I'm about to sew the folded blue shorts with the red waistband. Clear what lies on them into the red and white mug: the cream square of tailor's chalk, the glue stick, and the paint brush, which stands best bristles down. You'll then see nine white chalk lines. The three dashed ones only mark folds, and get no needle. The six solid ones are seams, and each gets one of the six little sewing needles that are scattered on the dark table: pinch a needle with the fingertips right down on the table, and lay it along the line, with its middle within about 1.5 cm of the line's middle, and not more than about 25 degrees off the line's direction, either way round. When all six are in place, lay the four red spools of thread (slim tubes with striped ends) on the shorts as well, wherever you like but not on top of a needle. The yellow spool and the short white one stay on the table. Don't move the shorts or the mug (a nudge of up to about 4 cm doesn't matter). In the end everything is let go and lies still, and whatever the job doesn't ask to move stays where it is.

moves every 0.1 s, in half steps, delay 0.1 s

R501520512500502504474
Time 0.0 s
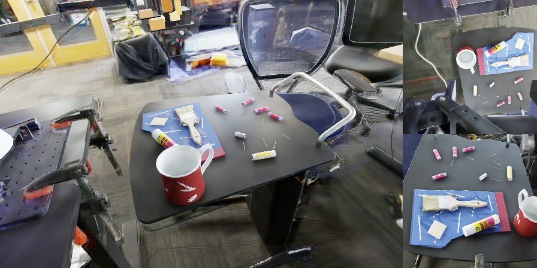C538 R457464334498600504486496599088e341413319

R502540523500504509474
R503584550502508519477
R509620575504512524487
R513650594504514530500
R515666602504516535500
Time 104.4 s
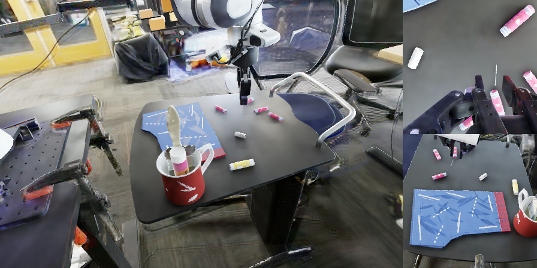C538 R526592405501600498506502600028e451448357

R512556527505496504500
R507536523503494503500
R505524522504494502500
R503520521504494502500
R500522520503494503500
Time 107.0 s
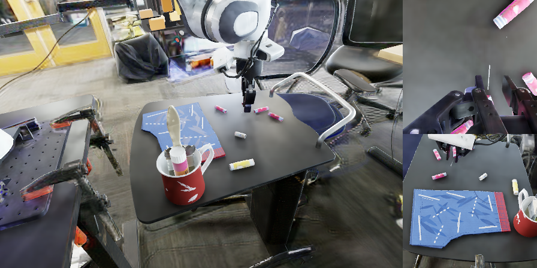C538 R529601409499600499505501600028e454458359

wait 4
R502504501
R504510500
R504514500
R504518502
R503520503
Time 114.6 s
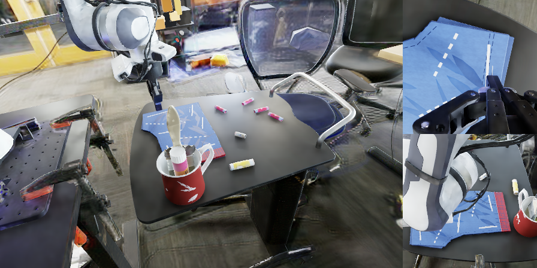C538 R455599416500600500463500593001e430434375

R500504500
R502504501
R502504501
R502504501
R502504501
R502504501
R502504501
R502504501
R501504503
R501504503
R501504503
R501504503
R501502503500500500533
R501500503500500500533
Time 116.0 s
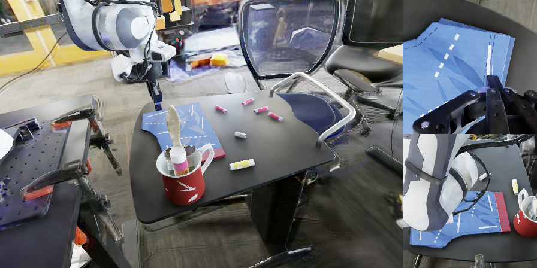C538 R455599416500600500463500593001e430434375

R508478502500504500531
R513456501500510500522
R564448499500544500514
R613444495502578501505
R658456492502606501500
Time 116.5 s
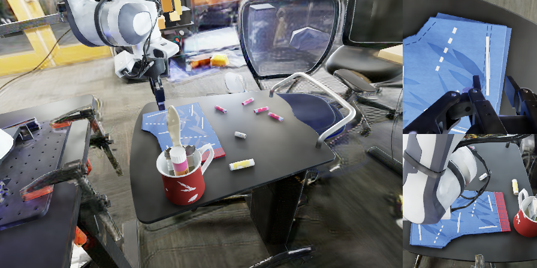C538 R459596417500600499474501597034e431433373

R679472490502620501500
R681486494502624501500
R678500501502626501500
R657520504502612501500
R638534507501598503500
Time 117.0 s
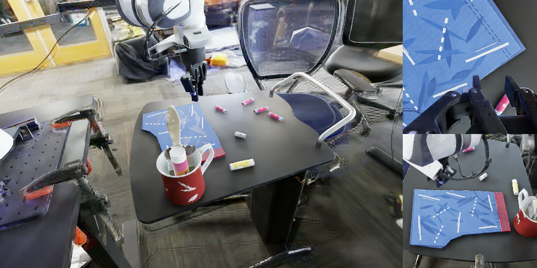C538 R492590414500600500548500588034e436435368

R593550508501566503500
R560558508500542500500
R532546508500522500500
R515530507500512500500
R511512505500506500500
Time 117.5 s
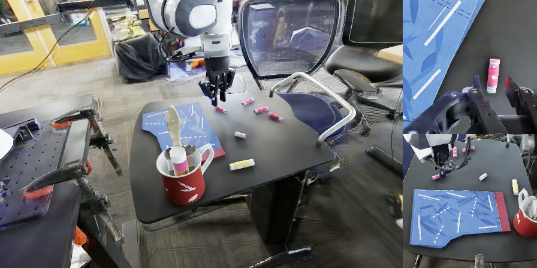C538 R506597414499600500575501566034e442445371

R509500504
R507496503
R504496502
hold
hold
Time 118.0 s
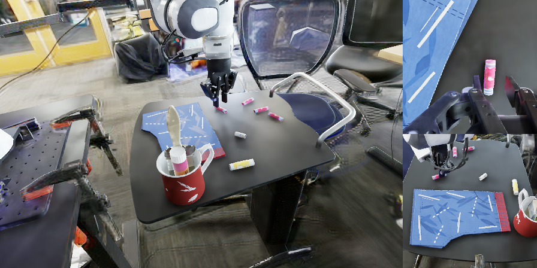C538 R507598415499600500577501564034e443446371

hold
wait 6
R500506500500500500500
R501512503
R501514503500502500500
R500520504
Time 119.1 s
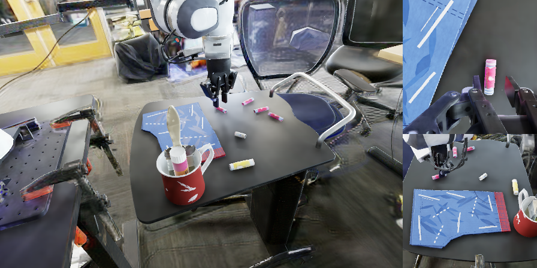C538 R507598415499600499577501564034e442446372

R502522505
R505522504
R506520505
R506516505
R506514505
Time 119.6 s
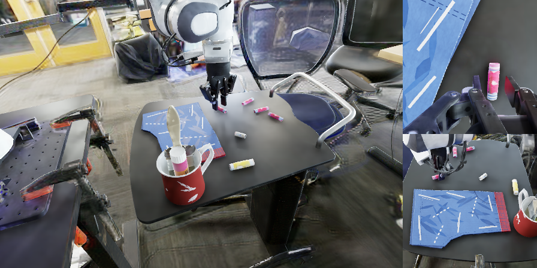C538 R506601415498600499577502563034e443448373

R506514505
R506514505
R508514506
R508514506
R508514506
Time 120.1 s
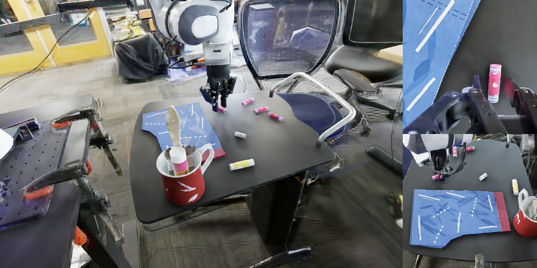C538 R506602415498600499577502563034e443449373

R508516506
R508516506
R508512506
R508510506
R508508506
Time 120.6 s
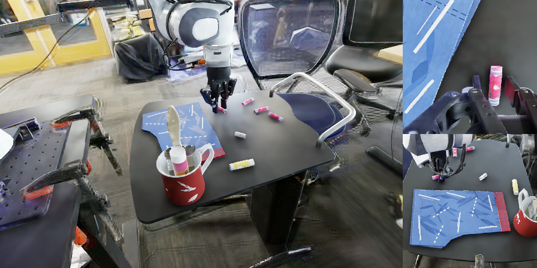C538 R506604415498600499577503563034e444451373

R508506506
R506506505
R506506505
R504504502
R500500500500500500500
hold
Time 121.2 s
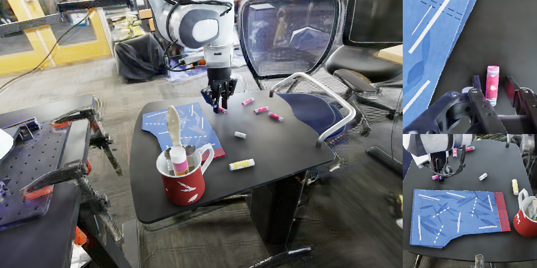C538 R507604415499600499577501563034e444451373

hold
hold
R500502500500500500466
R500502500500500500466
R498504499500500500469
R496504498500500500478
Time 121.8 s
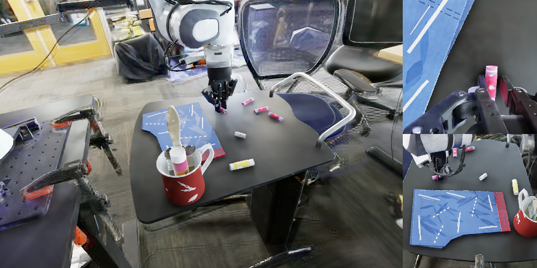C538 R508604416499600500577501563018e444451373

R496504498499500502487
R496504498499500502487
R496504498499500502487
R496504498
R495482497
R494460495
R455438474
R416418452500502500490
R375424431
R353436418501506498490
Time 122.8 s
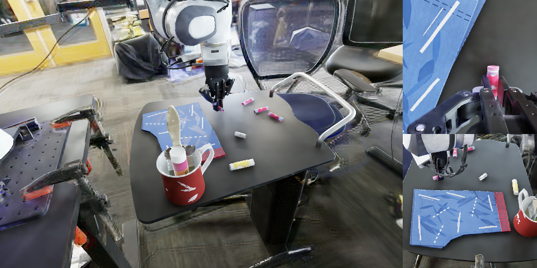C538 R503601413499600499577501563013e442447372

R362464423501506498490
R382486432501506498490
R421498452
R454502472
R478500485
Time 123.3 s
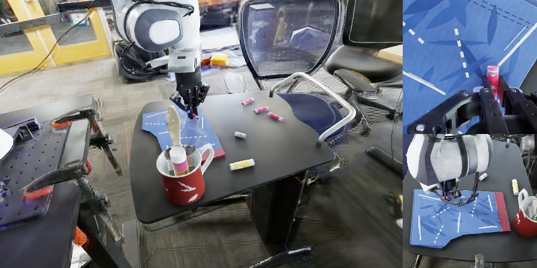C538 R483600402498600499578502562013e437438370

R491502496
R496500498
R497498501
R497494501
R499490502
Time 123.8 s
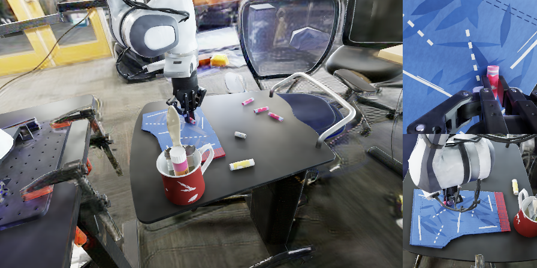C538 R481602401498600499579502562013e438438371

R499490502
R499490502
R497492501
R496492498
R496492498
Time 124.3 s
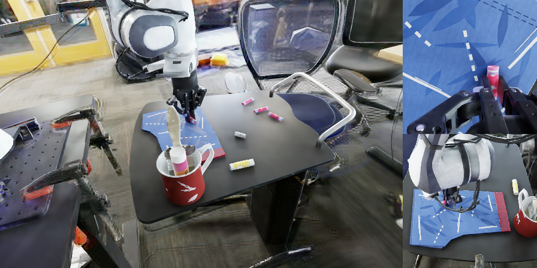C538 R482602401499600500579501561013e437438371

R496492498
R498492499
R498492499
R500494500
R500496500
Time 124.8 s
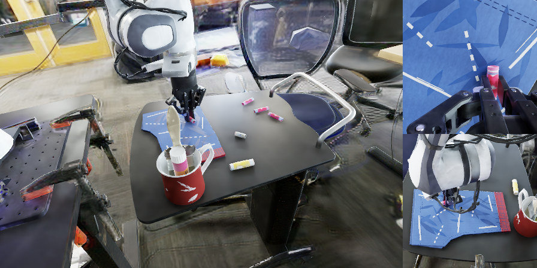C538 R481601401500600500579500561013e437438371

hold
hold
hold
hold
R498500499500500500514
R498498499500500500514
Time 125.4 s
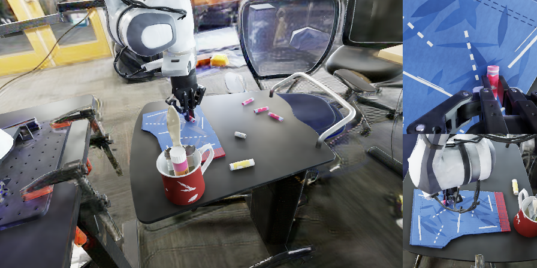C538 R481601401500600500579500561013e437437370

R506474501500496500514
R514450502500490500507
R568444510500458500500
R619446514497426501500
R671464517497400501500
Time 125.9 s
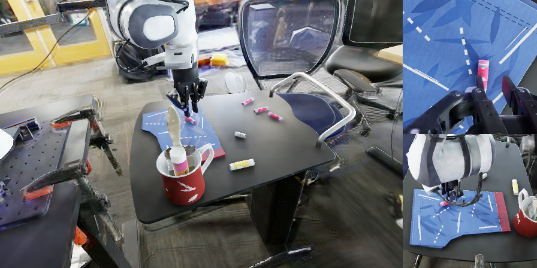C538 R485596402500600500573500568027e436435368

R704486522499386502500
R715506525501380503500
R717526532503378503500
R696542534503388503500
R679550537503400503500
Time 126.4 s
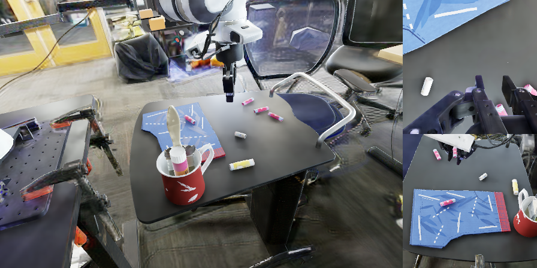C538 R518587405501600498512502599027e446441359

R634562529504428502500
R599568524504450502500
R563558516504470502500
R542544509502482501500
R531526504502490501500
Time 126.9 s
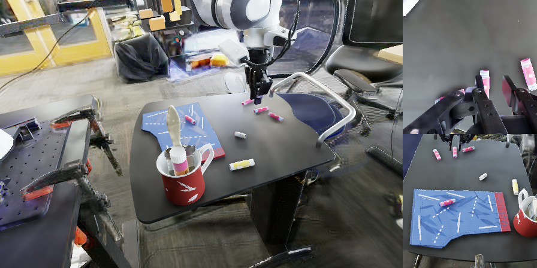C538 R536594409500600499476501597027e455459357

R525516498503492499500
R521510497503494499500
R520510496502494501500
R516512494
R511512496
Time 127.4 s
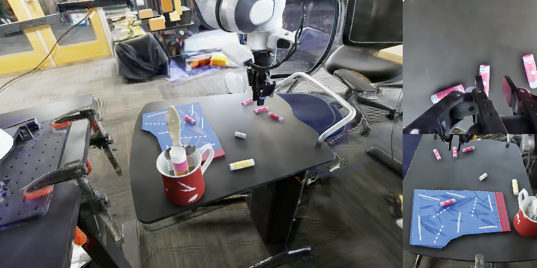C538 R538596410500600499473501596027e456462357

R507508499
R501504503
R498498504
R497496503
R498496499
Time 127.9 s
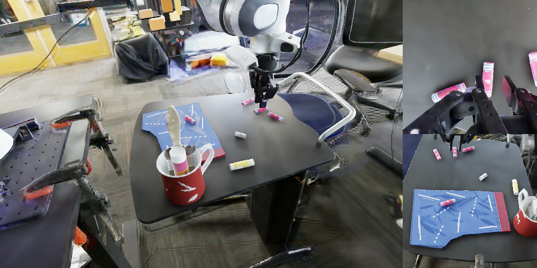C538 R540598409499600500472499596027e457465356

R497496497
R497496497
R497496497
R497496497
R497496497
R497496497
R497496497
R497496497
R497498497
R497498497
R497500497
R496500498
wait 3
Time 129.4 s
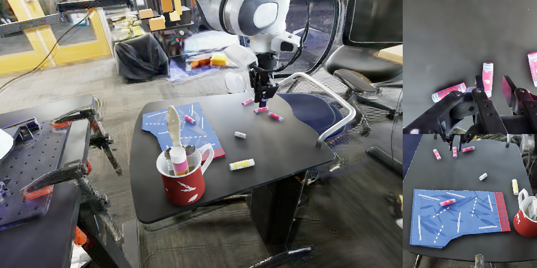C538 R539597409499600500472500596027e457464356

hold
R500506500
R501512498501498498500
R501512498
R502516501
R505518503
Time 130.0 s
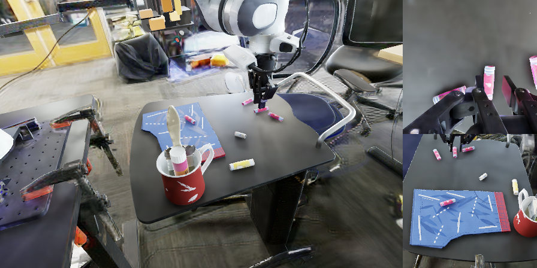C538 R539598408499600499471501596027e457464356

R506522505
R508528506
R510532507
R509536509
R511534510
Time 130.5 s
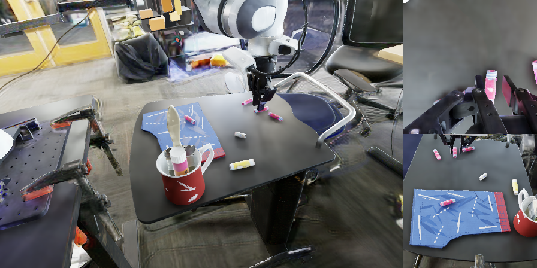C538 R538599408498600498471501596027e457465357

R513530510
R515526509
R517524510
R519524511
R519526511
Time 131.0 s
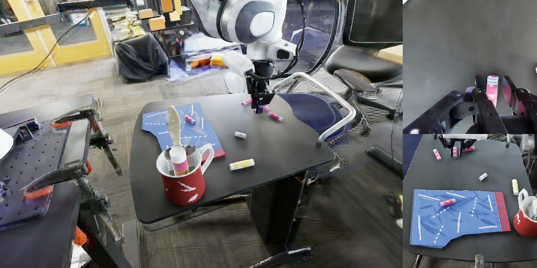C538 R537602407498600498471501596027e457466357

R519526511
R521526512
R521526512
R521526512
R523524513
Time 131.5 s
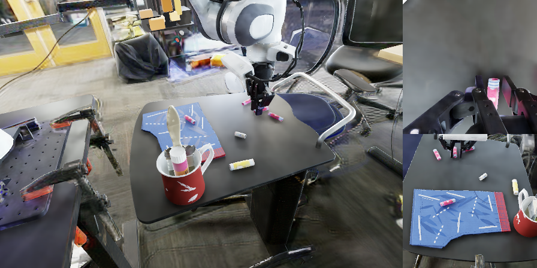C538 R537603407498600498471501596027e457467357

R522522515
R522520515
R523520513
R521520512
R519518511
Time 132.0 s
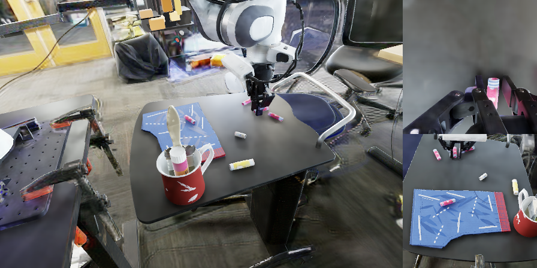C538 R537604408499600499471501596027e458468357

R512518508
R506518505
R501518503
R500500500
hold
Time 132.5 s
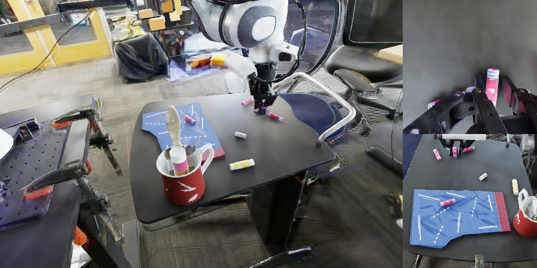C538 R540604409500600500471501596027e458469357

R500498500
R498496499
R496496498
R496496498
R496496498
R496498498500500500473
R496500498500500500473
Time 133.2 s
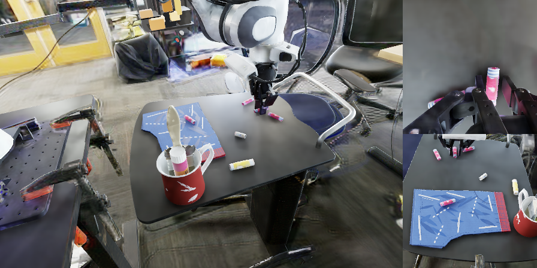C538 R540604409501600500471500596026e458469357

R494500499500500500476
R494500495499500502485
R494500493499500502487
R494500493499500502487
R494500495499500502487
R494500493
R493478492
R491456491
R453436469499488502490
R414416447499476502490
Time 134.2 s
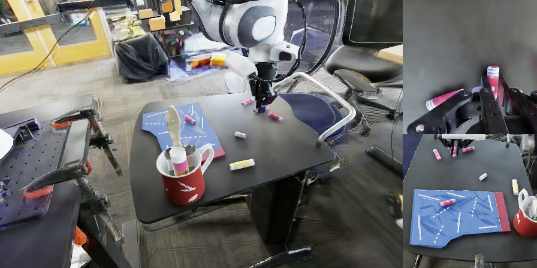C538 R540603410501600500470500595013e457468357

R364420417498464504490
R325430397497456505490
R298442384497452505490
R283448379499450506490
R289452384499452506490
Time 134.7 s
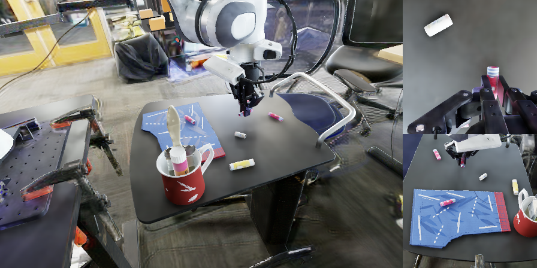C538 R523599398502600500448501586013e454452351

R300450390500454504490
R335464408498464504490
R368478423497472501490
R411488445497482501490
R440494463497490501490
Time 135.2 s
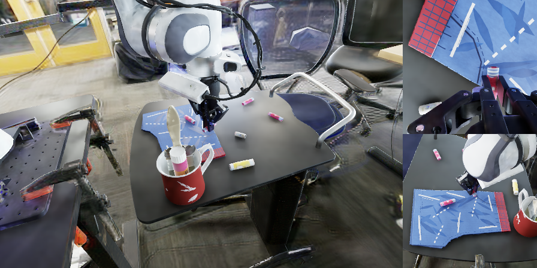C538 R495600383500600500429500570013e449439344

R464494477498494499490
R476496485
R481494489
R483492490
R483488490
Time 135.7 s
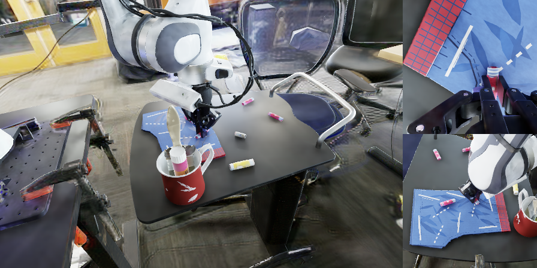C538 R492602381500600500426500567013e449439345

R483486490
R483486490
R483486490
R483486490
R483486490
R485488491
R488488492
R497488497
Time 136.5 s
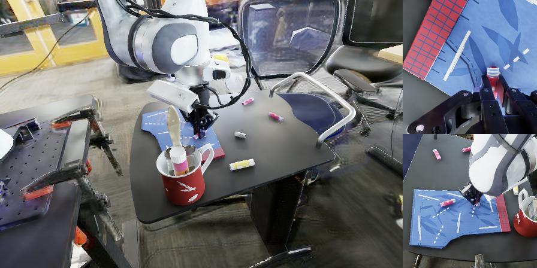C538 R489602380500600500426500567013e449438345

R503488499
R506492501
R504496500
hold
hold
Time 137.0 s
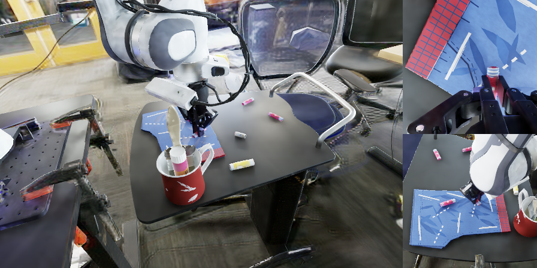C538 R489600380500600500426500567013e448437345

hold
hold
hold
hold
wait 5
R501502503499500502521
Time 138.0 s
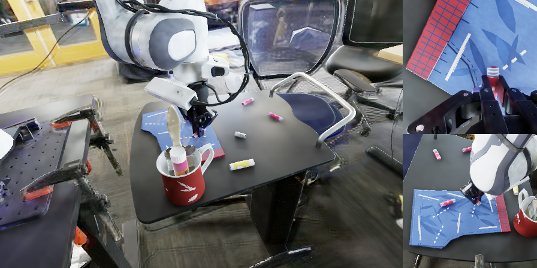C538 R489600379500600500426500567013e448437345

R501500503499500502521
R506480507500500500520
R511458514500500500513
R543450546500504500500
R574444574502510501500
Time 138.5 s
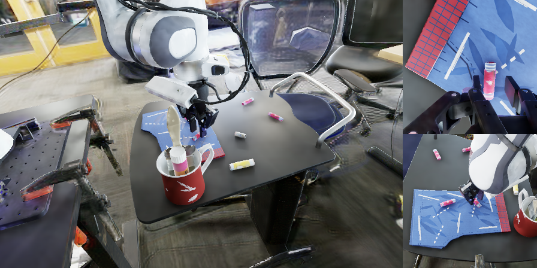C538 R490599380500600499426501567034e447436345

R603458605502512501500
R619474624502514501500
R627494634502514501500
R631512640504516502500
R628524641503516503500
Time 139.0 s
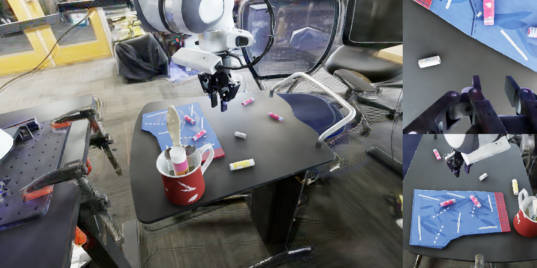C538 R508590399501600498431502573034e448439349

R627528640503516503500
R615536624503514503500
R602544609504512502500
R574556578504510502500
R552562550504506502500
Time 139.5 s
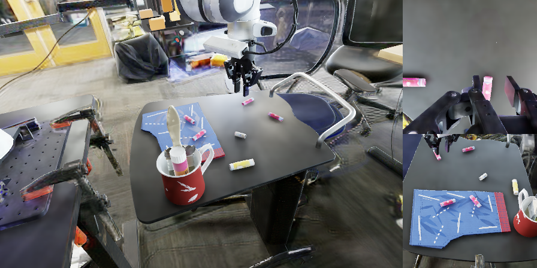C538 R527592420501600498437502578034e453455358

R531550528504504502500
R521534516
R515516509
R513504510
R509500509
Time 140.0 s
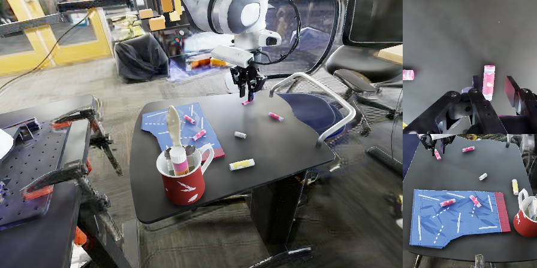C538 R531599424500600499439501579034e456466361

R507500510
R503502508
R500504504
R500504500
R502502496
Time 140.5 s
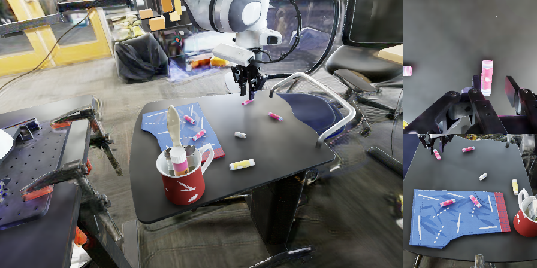C538 R532599425500600499439500580034e455467362

R502500496
R502498496
hold
hold
hold
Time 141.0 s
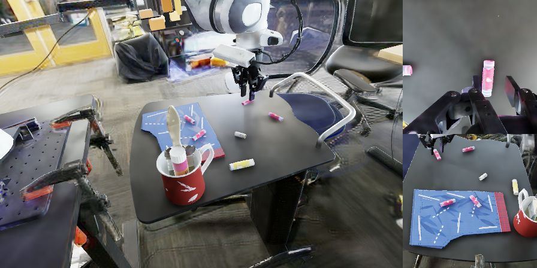C538 R532599425500600499439500579034e456467362

hold
R501504498500502500500
R502508496
R501514498
R502518501
R501520503
R503522503
